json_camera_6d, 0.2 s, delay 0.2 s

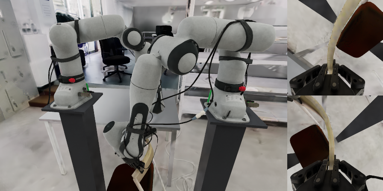R -18 421 874, 41 79 45, 76 -2 -65, 17. L 16 312 1117, 17 74 65, -87 43 -26, 18. Camera 1476, 0 -91 -42
{"right": {"position": [-0.018, 0.421, 0.874], "rotation": [0.500, -0.612, 0.612, 0.762, -0.024, -0.647], "gripper": 0.017}, "left": {"position": [0.016, 0.312, 1.117], "rotation": [0.471, 0.523, -0.710, -0.867, 0.425, -0.261], "gripper": 0.018}}

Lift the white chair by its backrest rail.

{"right": {"position": [-0.018, 0.421, 0.874], "rotation": [0.487, -0.630, 0.605, 0.755, -0.045, -0.655], "gripper": 0.000}, "left": {"position": [0.017, 0.309, 1.115], "rotation": [0.475, 0.498, -0.725, -0.855, 0.455, -0.248], "gripper": 0.000}}
